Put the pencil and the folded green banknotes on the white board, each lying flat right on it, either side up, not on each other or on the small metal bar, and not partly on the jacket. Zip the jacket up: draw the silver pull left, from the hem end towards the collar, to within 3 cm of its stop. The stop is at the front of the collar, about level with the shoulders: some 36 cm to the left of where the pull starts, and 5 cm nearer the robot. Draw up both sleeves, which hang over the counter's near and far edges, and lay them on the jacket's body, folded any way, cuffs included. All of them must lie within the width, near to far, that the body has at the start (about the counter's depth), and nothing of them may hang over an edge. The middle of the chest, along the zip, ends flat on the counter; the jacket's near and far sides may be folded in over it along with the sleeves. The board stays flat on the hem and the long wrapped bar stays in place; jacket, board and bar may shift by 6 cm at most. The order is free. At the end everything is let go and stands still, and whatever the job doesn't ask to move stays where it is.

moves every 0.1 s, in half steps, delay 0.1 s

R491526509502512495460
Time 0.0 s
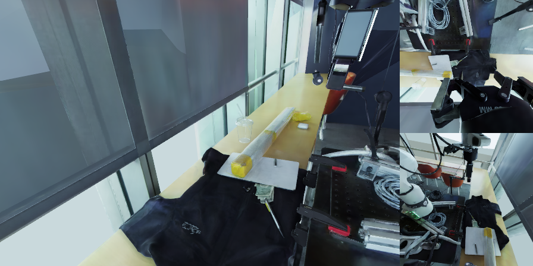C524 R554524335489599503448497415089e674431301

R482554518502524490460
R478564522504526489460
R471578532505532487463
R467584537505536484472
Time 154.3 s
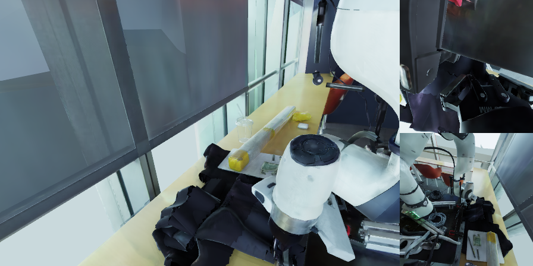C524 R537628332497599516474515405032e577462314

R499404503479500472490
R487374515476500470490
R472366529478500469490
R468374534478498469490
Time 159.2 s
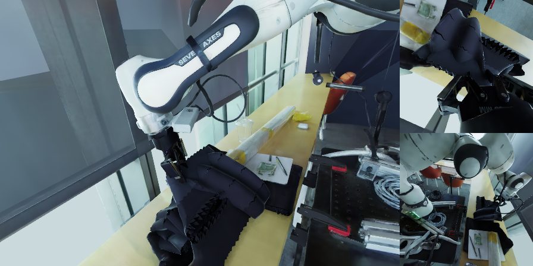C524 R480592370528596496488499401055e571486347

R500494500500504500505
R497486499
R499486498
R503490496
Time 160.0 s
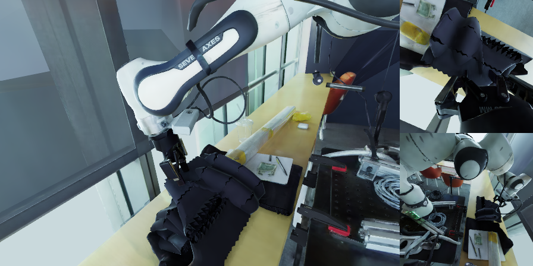C524 R479592371528596496487500401064e571487347

R504450489
R499406485
R514370471
R530354456
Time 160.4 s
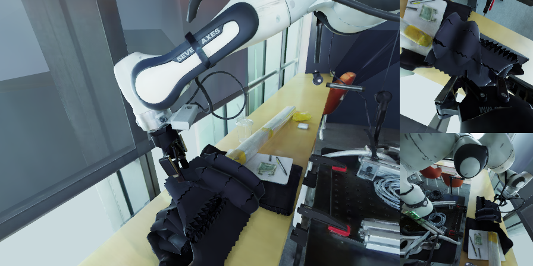C524 R479586370529596496487500401064e572484347

R554360442
R576370433
R571414449
R557454467
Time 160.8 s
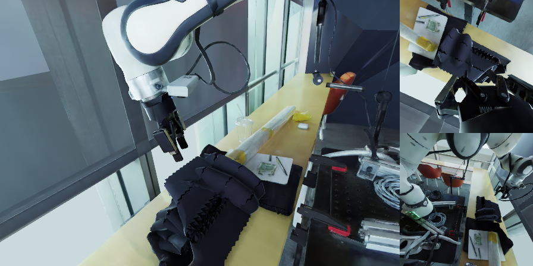C524 R482565363528596497487500401064e577469344

R540488487
R524508495
R511514499
R502508499
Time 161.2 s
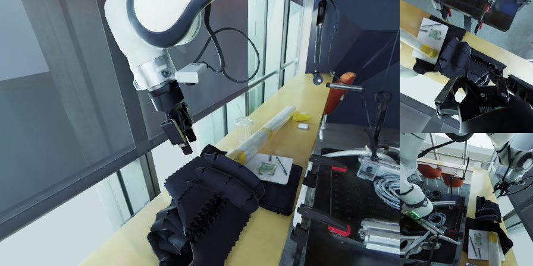C524 R489561360530595497487501401064e581461343

R495500498
R494494496
R494492496
R495494498
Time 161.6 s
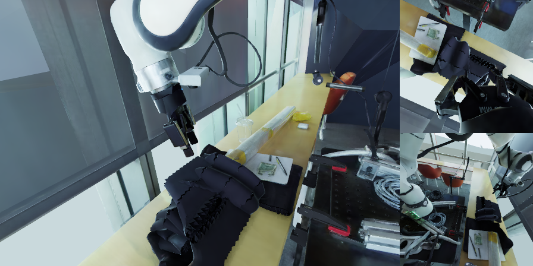C524 R489562360529596495486499401064e582460344

hold
hold
hold
hold
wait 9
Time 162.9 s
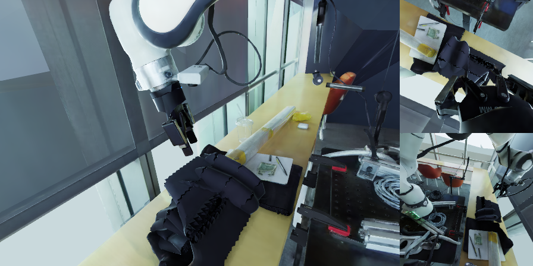C524 R489562360529596495486499401064e582460343

hold
hold
hold
hold
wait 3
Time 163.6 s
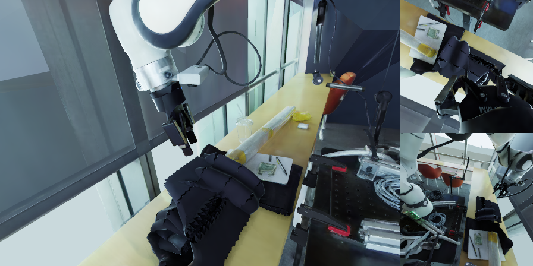C524 R488562360529596495486499401064e582460344

hold
hold
hold
hold
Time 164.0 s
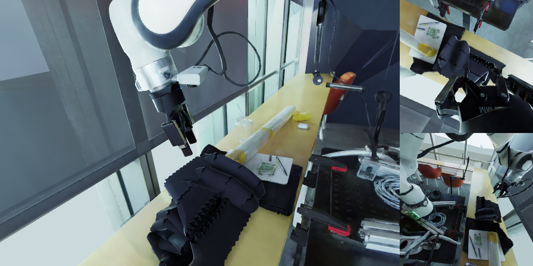C524 R488562360528596495487499401064e582461344

hold
hold
hold
hold
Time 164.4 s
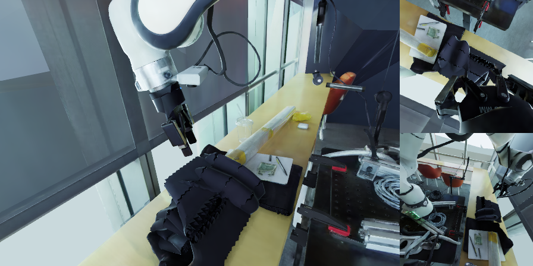C524 R488562360529596496487499401064e582461343

done
